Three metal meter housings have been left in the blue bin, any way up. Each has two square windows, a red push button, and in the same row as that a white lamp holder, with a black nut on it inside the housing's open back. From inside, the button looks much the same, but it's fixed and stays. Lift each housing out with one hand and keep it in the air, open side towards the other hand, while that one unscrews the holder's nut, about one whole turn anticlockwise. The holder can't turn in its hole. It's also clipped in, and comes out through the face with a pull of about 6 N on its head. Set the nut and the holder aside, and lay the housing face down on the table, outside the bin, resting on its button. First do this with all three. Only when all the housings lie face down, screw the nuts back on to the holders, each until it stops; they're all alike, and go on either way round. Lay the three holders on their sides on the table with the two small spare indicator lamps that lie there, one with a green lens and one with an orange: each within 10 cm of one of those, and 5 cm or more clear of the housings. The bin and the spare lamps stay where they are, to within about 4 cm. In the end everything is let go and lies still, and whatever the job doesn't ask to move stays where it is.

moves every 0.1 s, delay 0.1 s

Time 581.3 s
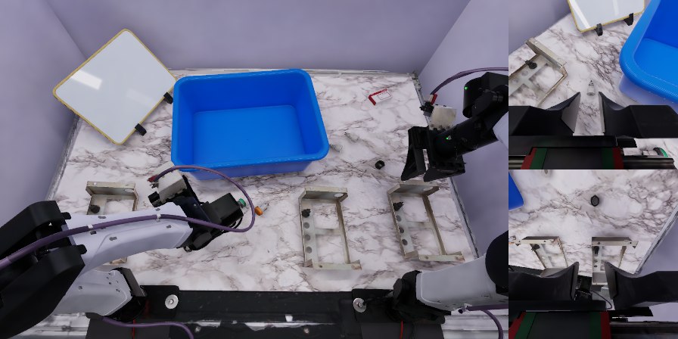C562 R596646327484597518599516502056 L446662320441529575579503561039

R496501536489501491500
R496501528492501492500
R498510521492502492500
R500517517493502491500
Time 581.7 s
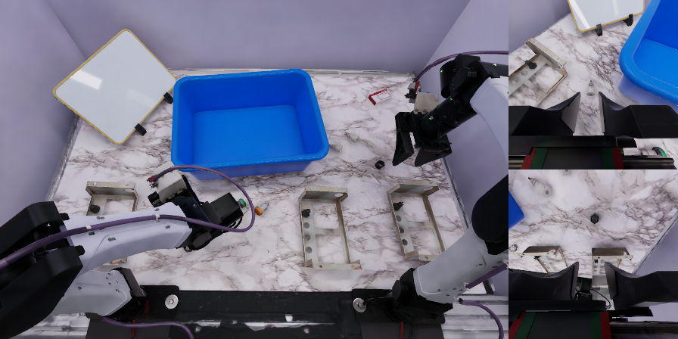C562 R595649338487599509599513502056 L446662320441530575579502561039

R500521523494502491500
R499520521496501492500
R500517520498501492500
R501511519500501492500
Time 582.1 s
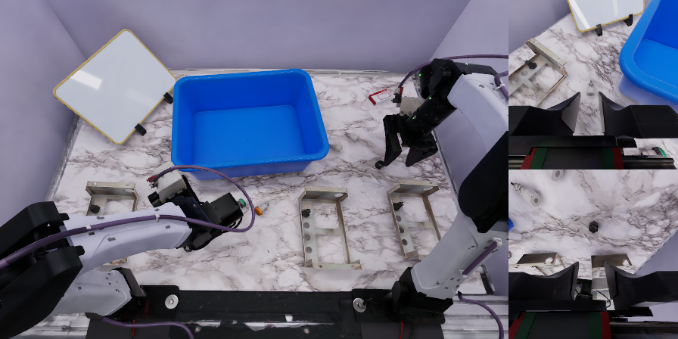C562 R594658342490600501600510501056 L446662320441530575579502561039

R502509519501501492500
R501509518500501493500
R501507515500501494500
R501502512501501494500
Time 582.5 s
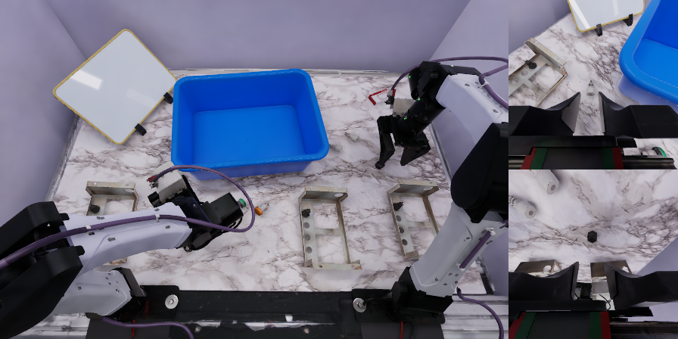C562 R594663346493600500600507501056 L446662320441530575579502561039

R501500511501501494500
R501500510501500494500
R500502511500500495500
R500504511500500495500
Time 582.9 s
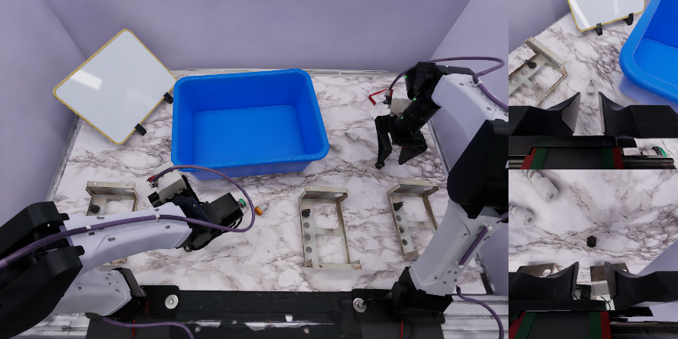C562 R594664347494600500600506502056 L446662320441530575579502561039

R500503511500500495500
R501499509501501495500
R501496508501501495500
R501494507501501495500
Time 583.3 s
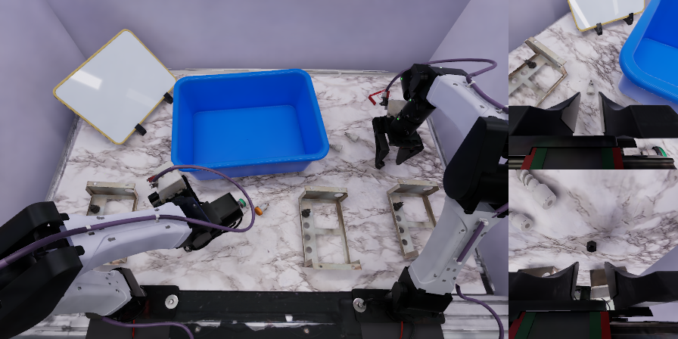C562 R594667348494600499600506502056 L446662320441530575579502561039

R501494506501501495500
R501495506501501495500
R501495505500500495500
R500496504500500496500
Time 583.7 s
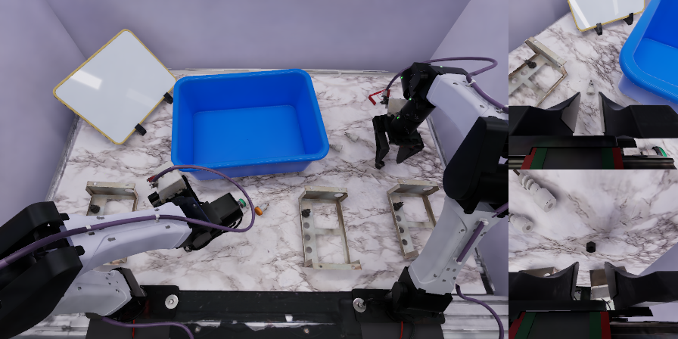C562 R594666350497600500600503501056 L446662320441530575579502561039

R500497501
R501499497
R502500497
R501500497
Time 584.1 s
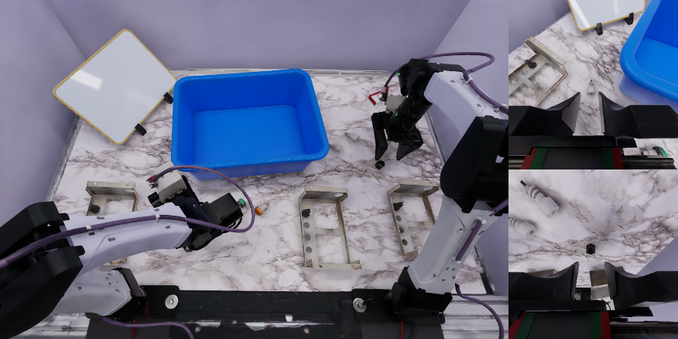C562 R594665351499600501600501501056 L446662320441530575579502561039

hold
hold
hold
hold
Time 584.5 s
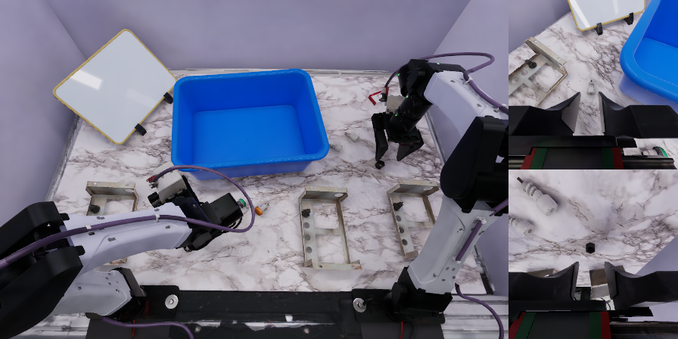C562 R594665350499600500600501501056 L446662320441530575579502561039

hold
R499508501 L499509504500501501505
R497514501500501501500 L497516506500502501505
R496519502 L496521509
R496519500 L499516510
R496518499 L501511512
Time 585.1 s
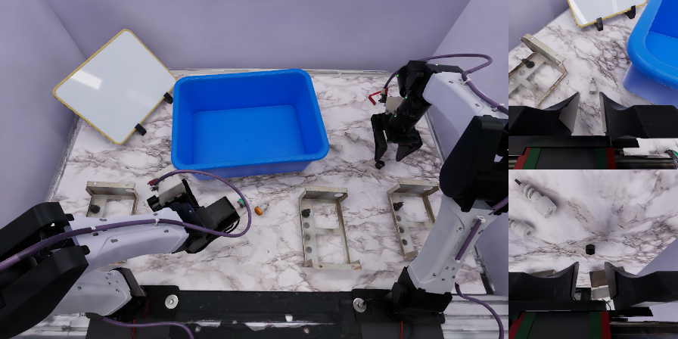C562 R594667351499600500600501501056 L444667320442530576580505559043

R496516499 L502508511
R496513499 L500506508
R496511498 L499505505
R496509498 L500504504
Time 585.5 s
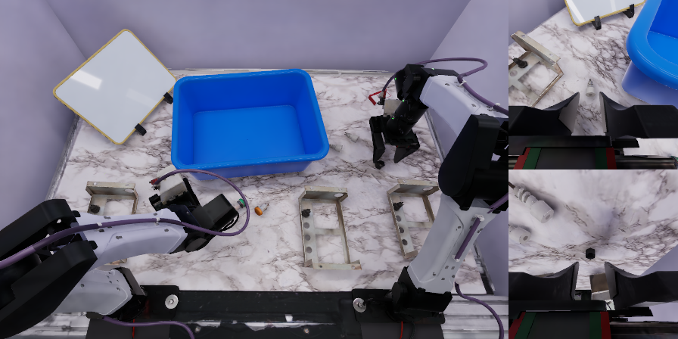C562 R594669351499600500600501500056 L445668322443530577581503559043

R497509497 L499503503
R496512497 L497506504
R496515497 L496508505
R497515497 L496510505
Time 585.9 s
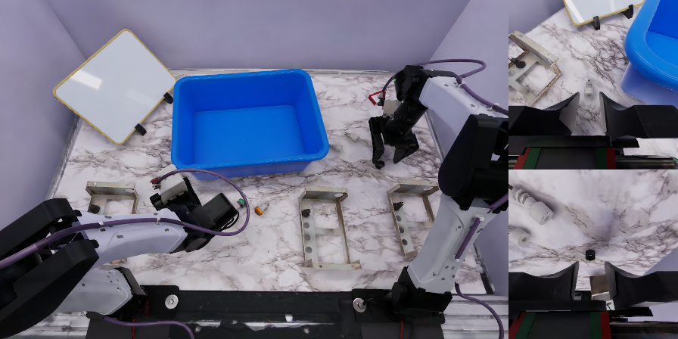C562 R594671350499600499600501500056 L445669323443529577581503559043

R497514500 L497510505
R497513500 L498509506
R497514500 L498509507
R497511499 L499506506
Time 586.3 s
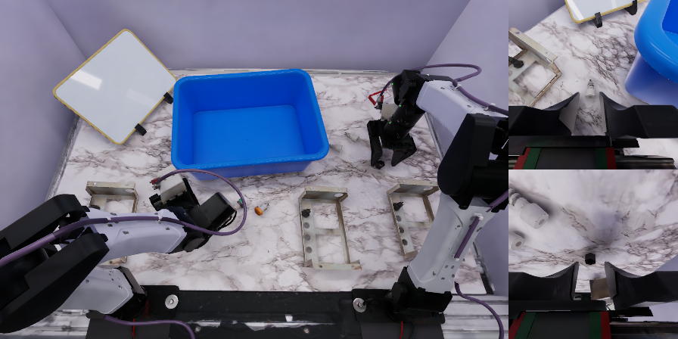C562 R594674351499600499600501500056 L443672323442530576581504559043

R497508499 L501504505
R497506499 L502502504
R497505499 L501502503
R497504498 L500502502
